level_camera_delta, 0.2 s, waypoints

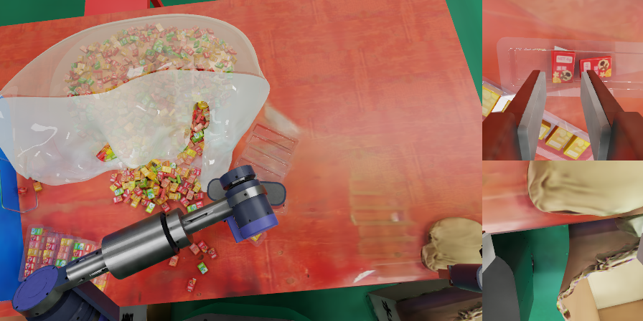R 426 746 -29, 0 100 2, 100 0 -4, 90. L -26 807 141, 4 100 5, 99 -4 -10, 21. Camera 853, -6 95 30, 100 7 0

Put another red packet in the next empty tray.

R499502499500500500500 L471491465498480501501
